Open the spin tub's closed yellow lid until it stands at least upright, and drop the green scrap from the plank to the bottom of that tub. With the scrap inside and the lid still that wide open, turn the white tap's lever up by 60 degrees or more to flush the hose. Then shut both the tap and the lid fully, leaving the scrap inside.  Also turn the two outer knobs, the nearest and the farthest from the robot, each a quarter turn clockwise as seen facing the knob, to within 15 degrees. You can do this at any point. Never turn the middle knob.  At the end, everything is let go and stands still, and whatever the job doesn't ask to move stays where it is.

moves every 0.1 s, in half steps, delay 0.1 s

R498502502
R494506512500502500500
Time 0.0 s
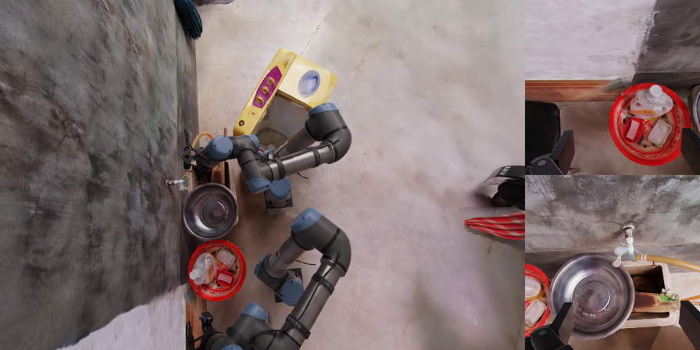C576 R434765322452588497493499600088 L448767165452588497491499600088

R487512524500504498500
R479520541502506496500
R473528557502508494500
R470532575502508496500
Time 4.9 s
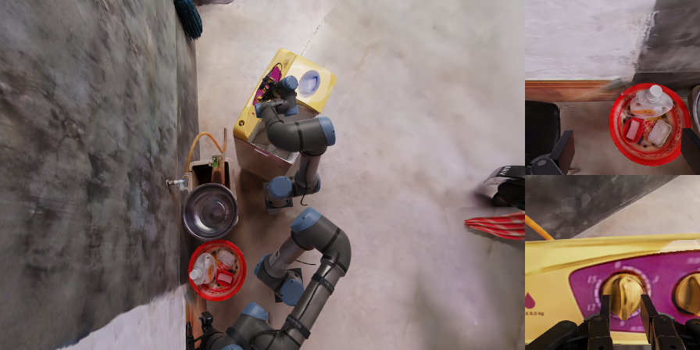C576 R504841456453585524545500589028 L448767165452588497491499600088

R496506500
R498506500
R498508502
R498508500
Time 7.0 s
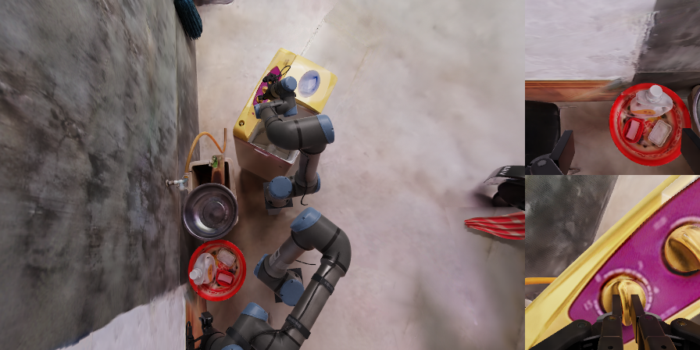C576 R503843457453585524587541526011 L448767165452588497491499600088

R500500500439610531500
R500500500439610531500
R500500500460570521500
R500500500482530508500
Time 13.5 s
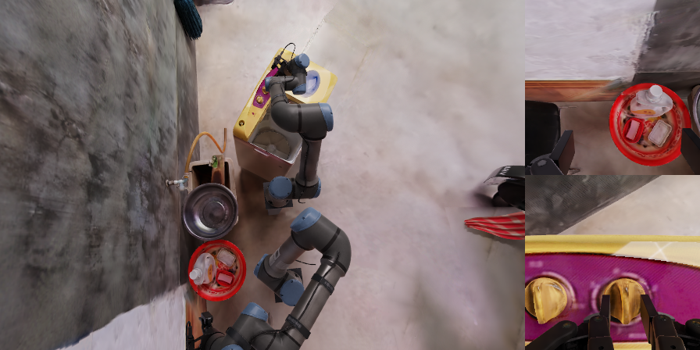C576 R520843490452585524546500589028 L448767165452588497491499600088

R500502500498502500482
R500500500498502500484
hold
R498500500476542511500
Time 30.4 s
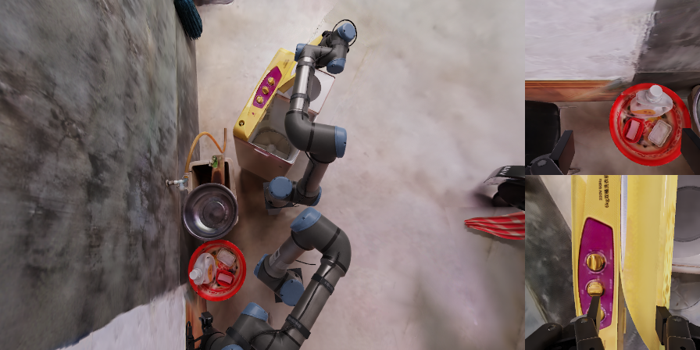C576 R561788477460589520580545459045 L448767165452588497491499600088

R474492515496500492500
R476490515496500494500
R474492515496502492500
R482496510
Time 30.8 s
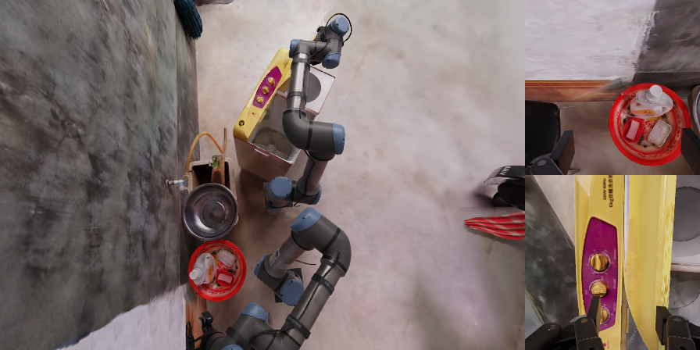C576 R557786479464591519581541459045 L448767165452588497491499600088

R480496510496500494500
R480496512496500496500
R472494517496500494500
R474496517496500494500
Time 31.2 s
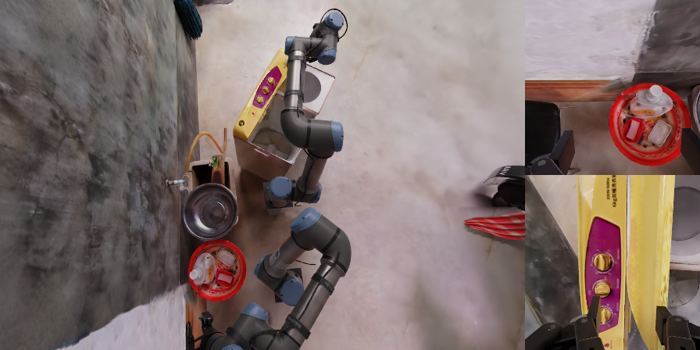C576 R552784481467593517582537457045 L448767165452588497491499600088

R474496515496500492500
R474496515496500492500
R472496515496500492500
R480498512496500494500
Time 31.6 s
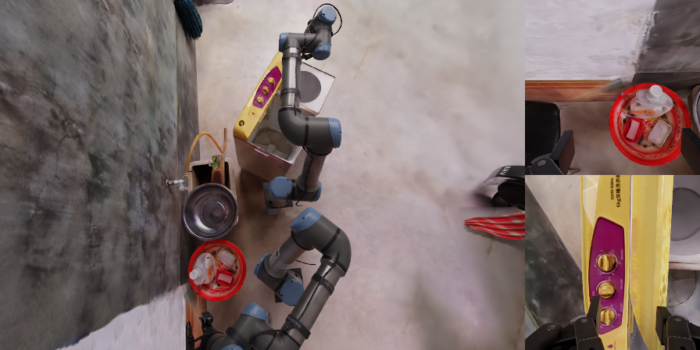C576 R547782484471594515584533457045 L448767165452588497491499600088

R480500512496500494500
R478502515496500494500
R472500517496500494500
R472500517496500494500
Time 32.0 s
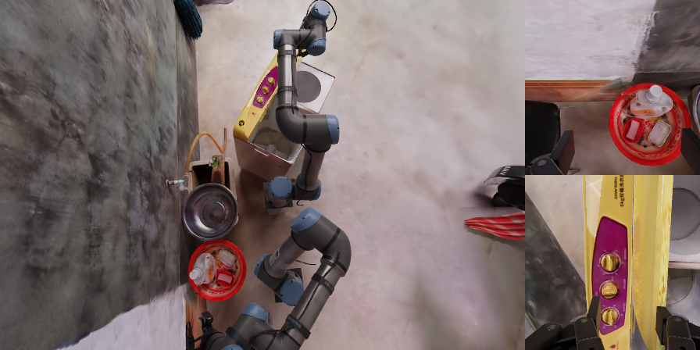C576 R543782486474596513585529457045 L448767165452588497491499600088

R474500515496500494500
R472502517496500492500
R474502517496502492500
R478502515498502494500
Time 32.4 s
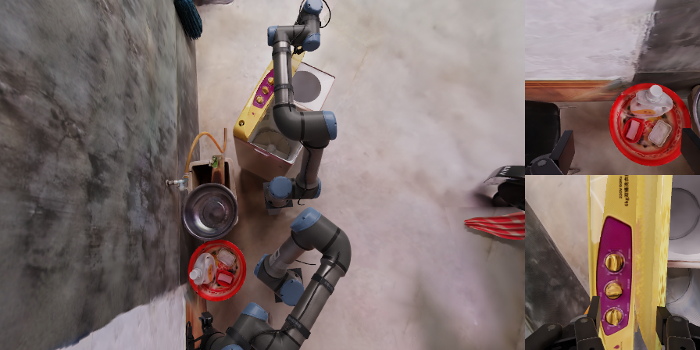C576 R538781489478597511586524456045 L448767165452588497491499600088

R480504512498500496500
R476506513496500494500
R472506517496500494500
R472504517496500492500
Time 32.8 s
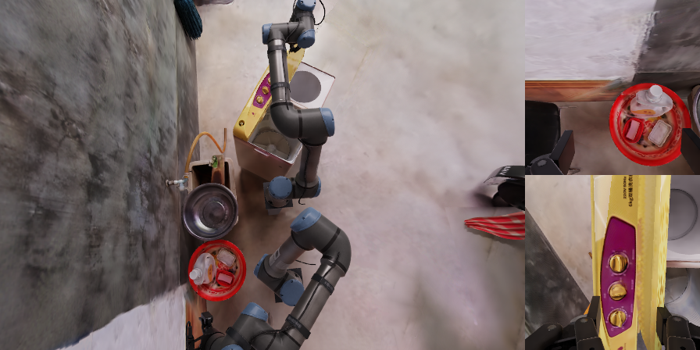C576 R533781491481598509587521455045 L448767165452588497491499600088

R474504517496500494500
R472506517496500492500
R472506517496500494500
R478506513498500494500
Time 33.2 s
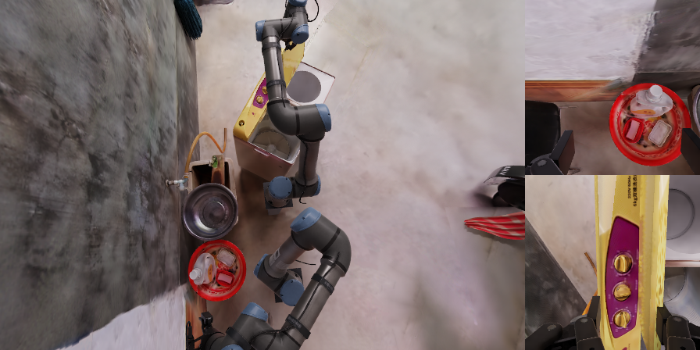C576 R528781493485599508588517455045 L448767165452588497491499600088

R480506512496500494500
R480508512496500494500
R480506512496500494500
R484504510
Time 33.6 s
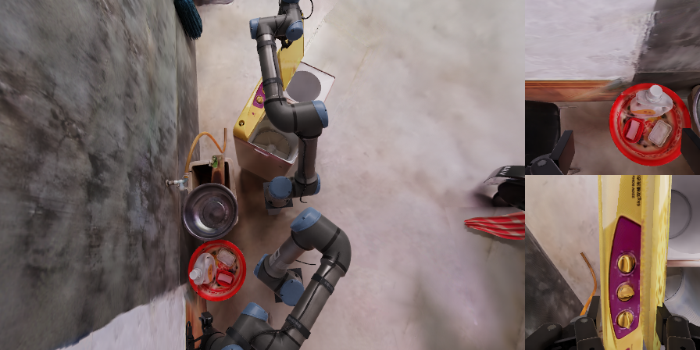C576 R524781495488599506588513455045 L448767165452588497491499600088

R496492504
R506482500500500502500
R508474498
R506474500
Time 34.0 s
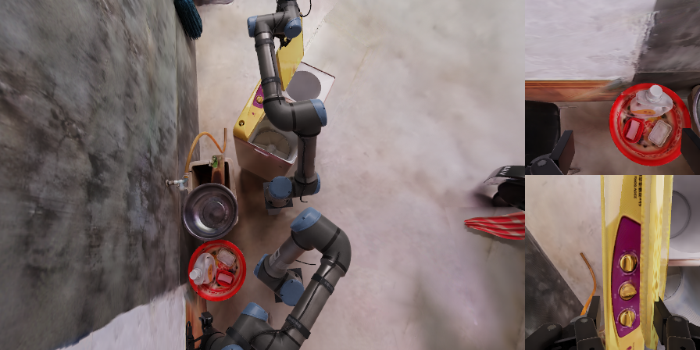C576 R524778496488599506588513455045 L448767165452588497491499600088

R500470502
R500474504
R500472504
R500472504
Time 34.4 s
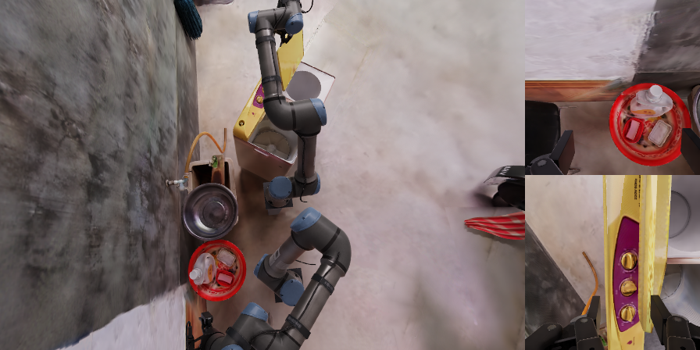C576 R524771496488599506588514455045 L448767165452588497491499600088

R498472502
R498478502
R500490502
hold
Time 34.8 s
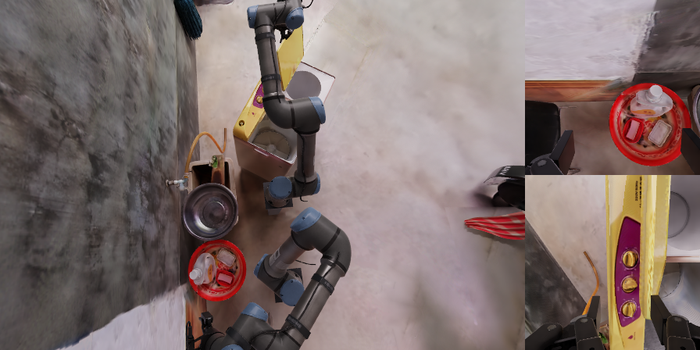C576 R523766496488599506588514455045 L448767165452588497491499600088

R502506502
R502506502
hold
hold
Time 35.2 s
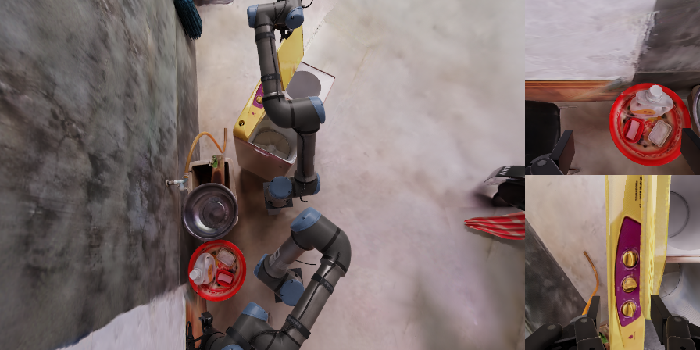C576 R523767496488599506588514455045 L448767165452588497491499600088

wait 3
R494502500
R478510501
R452522501500498500500
R424532500500496500500
R400542494500494500500
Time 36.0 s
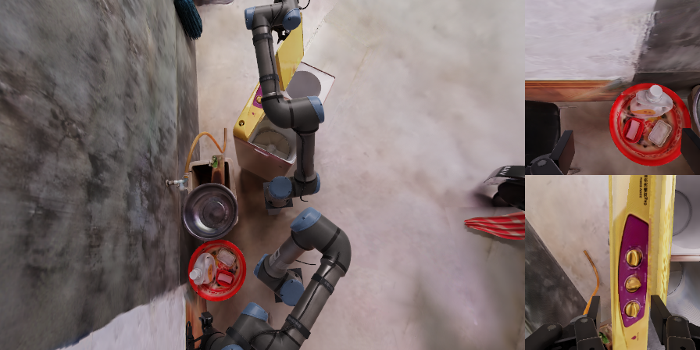C576 R517771497488599505589513456045 L448767165452588497491499600088

R380554489500492500500
R361566477500492500500
R345576466502492500500
R333588448500490500500
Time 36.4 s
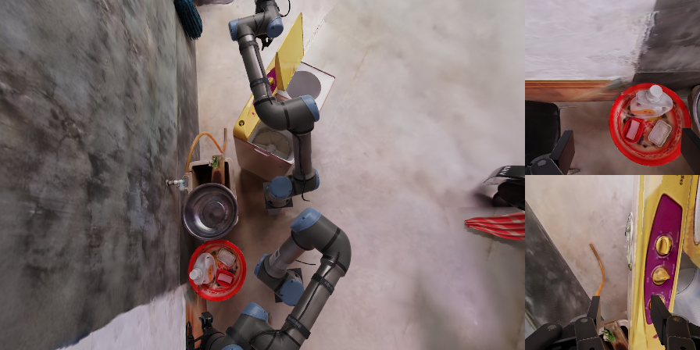C576 R493783493488599504591513460045 L448767165452588497491499600088

R326596430500488500500
R324604412500488500500
R325610390502488500500
R335616370500488500500
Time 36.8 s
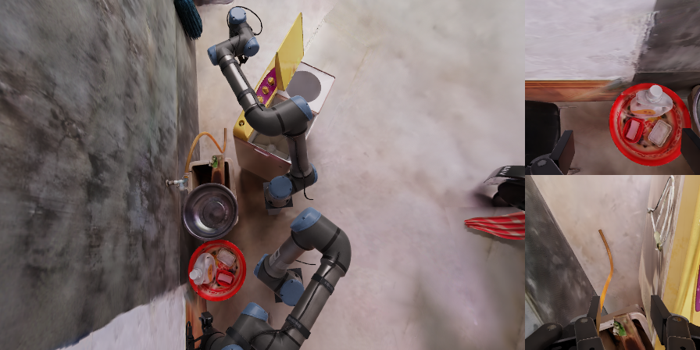C576 R461802479488599504593513467045 L448767165452588497491499600088

R346618350500488502500
R362620333500488502500
R380620319500488502500
R403618308500486500500
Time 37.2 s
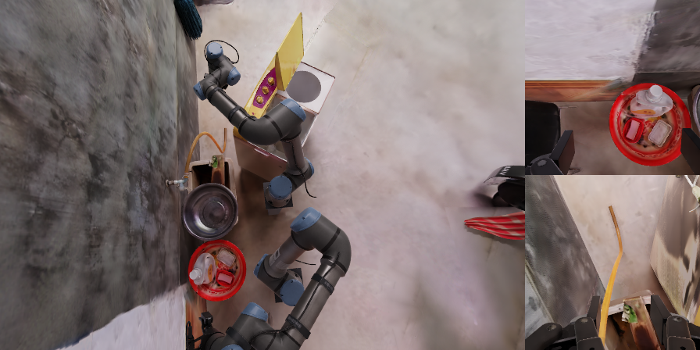C576 R436825450487599502596513474045 L448767165452588497491499600088

R427614306500488500500
R451608303500488502500
R473602309500488502500
R493594314500488502500
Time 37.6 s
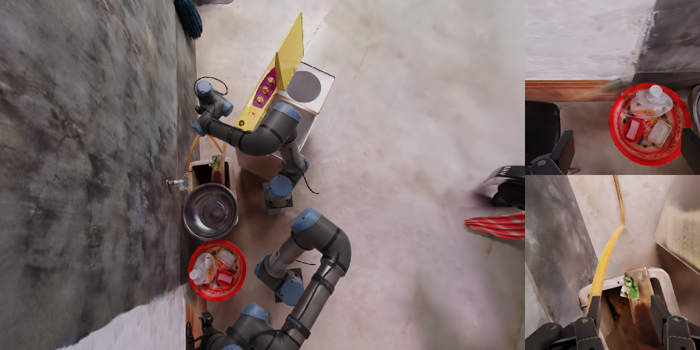C576 R425845415486599501597514481045 L448767165452588497491499600088

R512586326500488502500
R526576341500490502500
R537566359498490502500
R543556377498492500500
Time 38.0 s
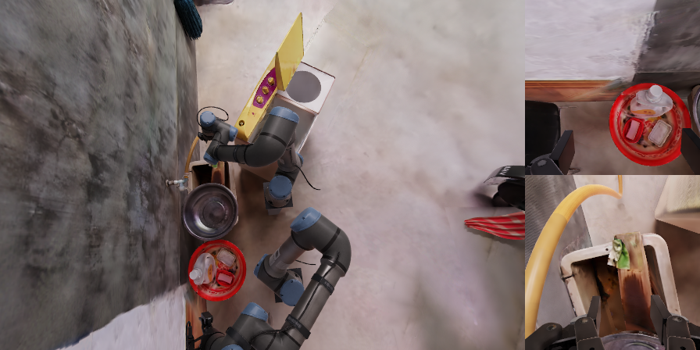C576 R429860385486599500598514488045 L448767165452588497491499600088

R545548395498492500500
R544538413500494500500
R538528433500494502500
R529518451
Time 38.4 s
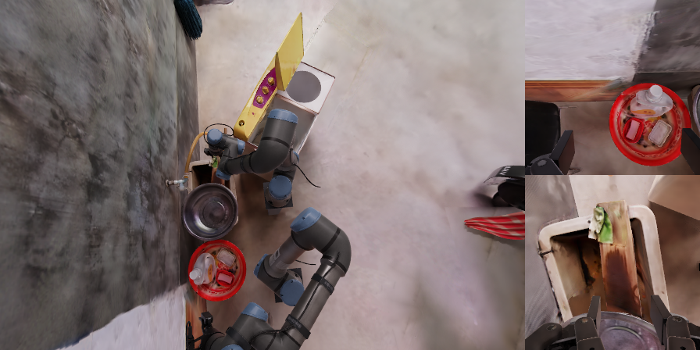C576 R437868369486599499599514492045 L448767165452588497491499600088

R517510472
R508504486
hold
hold
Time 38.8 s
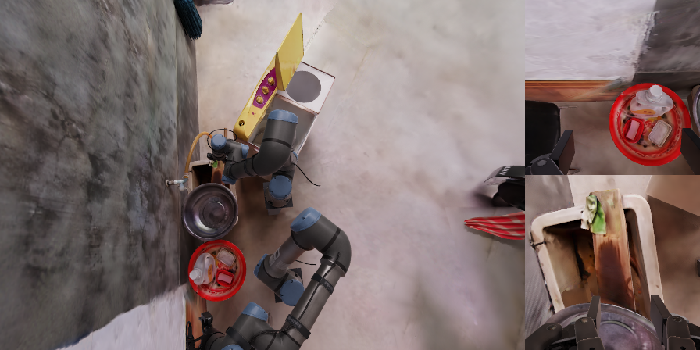C576 R439870365485599498599514493045 L448767165452588497491499600088

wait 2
R494504502
R478518511
R459542523500504498500
R439568537500508496500
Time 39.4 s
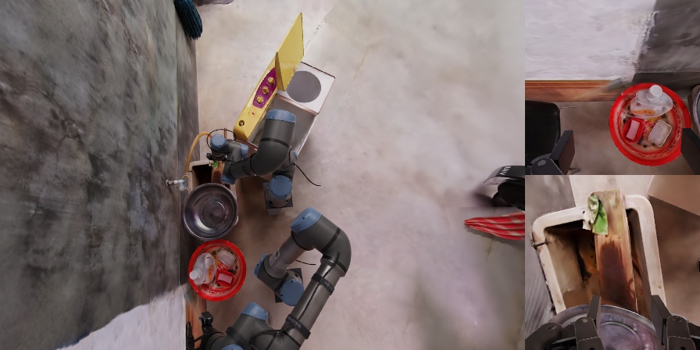C576 R436872367485599498599515493045 L448767165452588497491499600088

R429594546500510494500
R427618554500510494500
R433642556500510494500
R443658555498512496500
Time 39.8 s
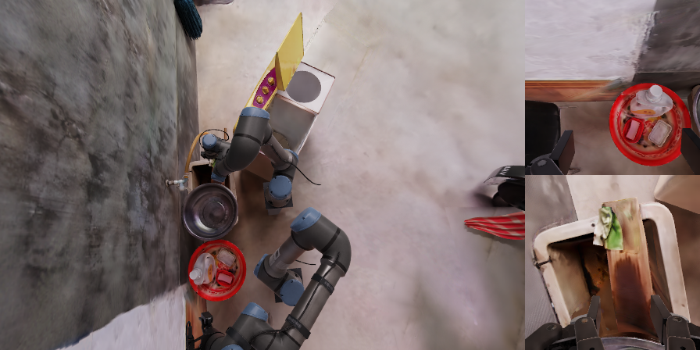C576 R423892376489599499598511486045 L448767165452588497491499600088

R457666549498512496500
R473662543498512496500
R487646534500508496500
R497616526500506496500
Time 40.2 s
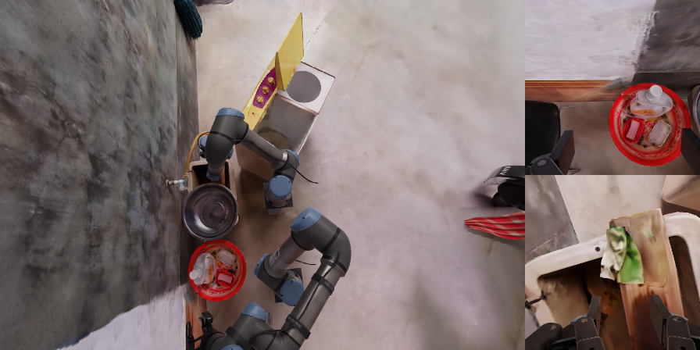C576 R417921384491600499597509479045 L448767165452588497491499600088

R500576516
R502534508
R502510502
hold
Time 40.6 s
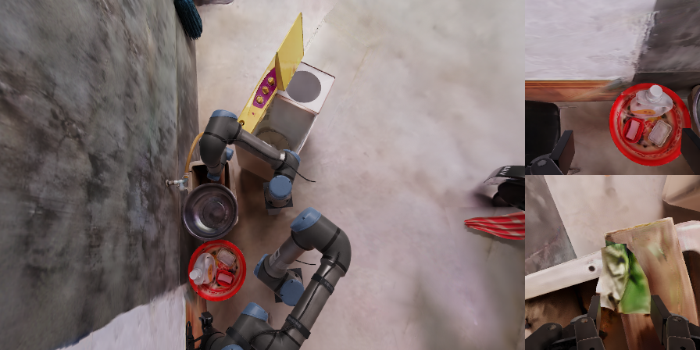C576 R417930386492600499597508478045 L448767165452588497491499600088

hold
hold
R500510500500502500540
R500518500500500500540
R498522500500500500540
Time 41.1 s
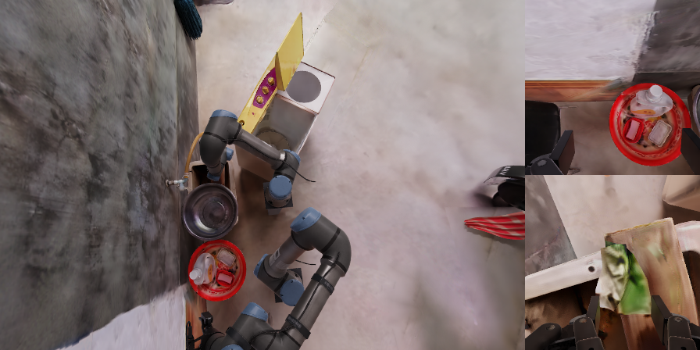C576 R417931386492600499597508477059 L448767165452588497491499600088

R498520500500500500529
R498518498500500500517
R498518498500500500505
R498514498
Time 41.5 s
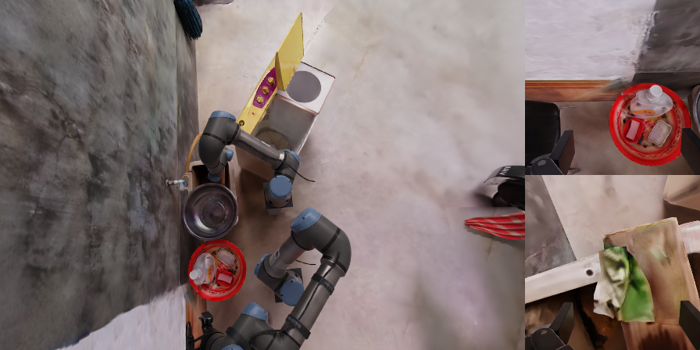C576 R417935385492600499597508478088 L448767165452588497491499600088

R498514500
R500512500
R498512500
R500510500
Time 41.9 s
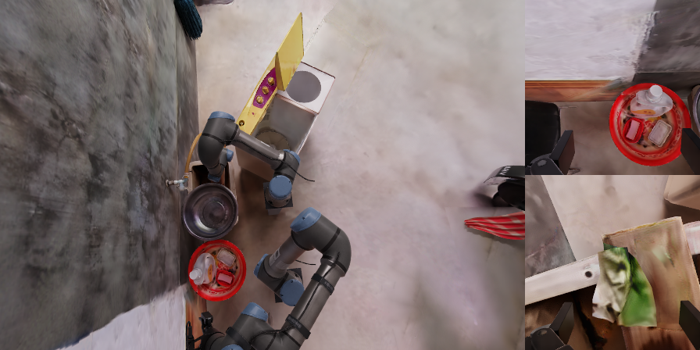C576 R417937385492600499597508478088 L448767165452588497491499600088

R498510500
R500510500
R498508500
R500506498
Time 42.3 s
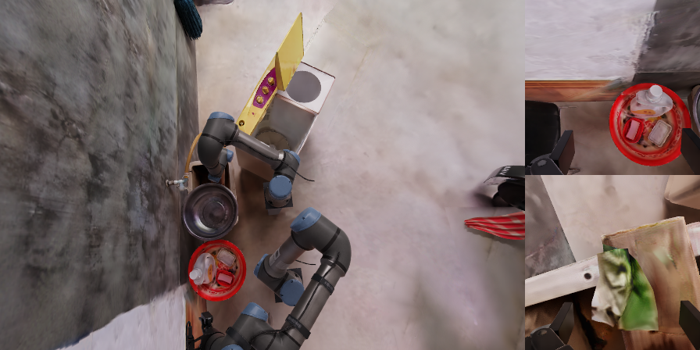C576 R416938385492600499597508478088 L448767165452588497491499600088

R498506498
R500508500
R500508500
R500506500
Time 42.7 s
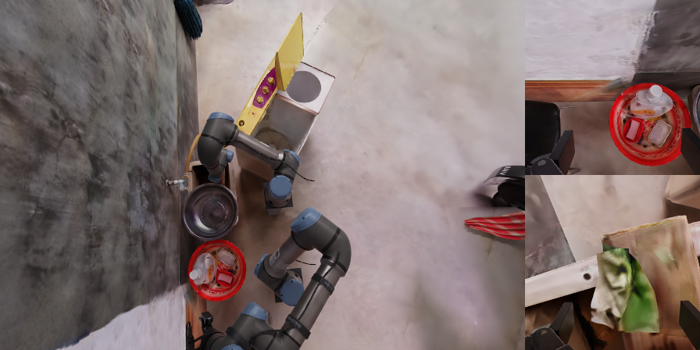C576 R416939385492600499597508478088 L448767165452588497491499600088

R500506500
R498506500
R498508500
R498506500
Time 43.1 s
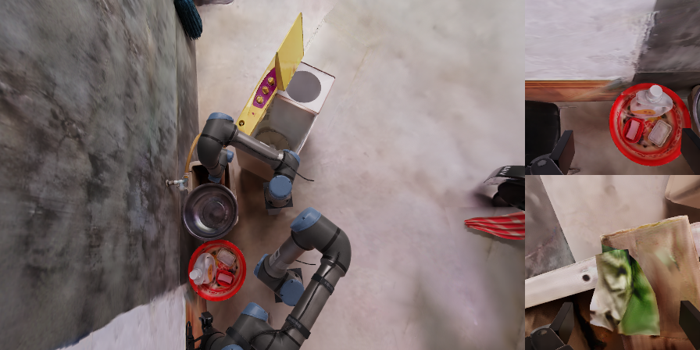C576 R416940385492600499597508478088 L448767165452588497491499600088

R500506500
R500506500
R500506500
hold
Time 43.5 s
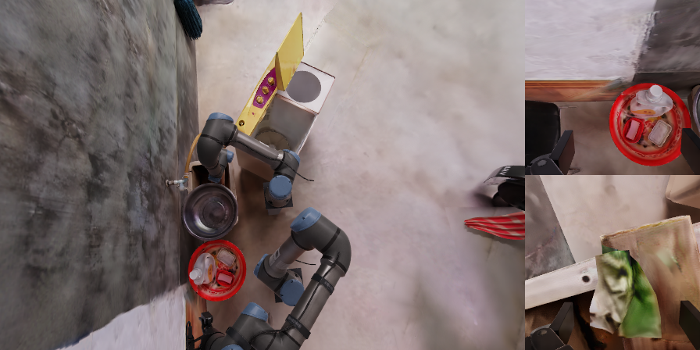C576 R416941385492600499597508478088 L448767165452588497491499600088

hold
hold
hold
R500500500500500500460
R500500500500500500460
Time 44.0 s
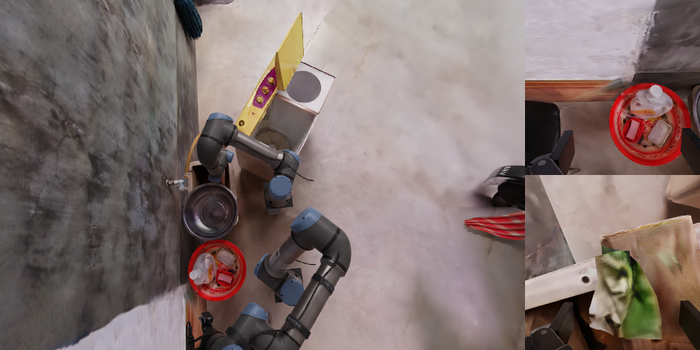C576 R416941385492600499597508478086 L448767165452588497491499600088

R500500500500500500460
R500500500500500500460
R500498500500500500473
R500498500500500500472
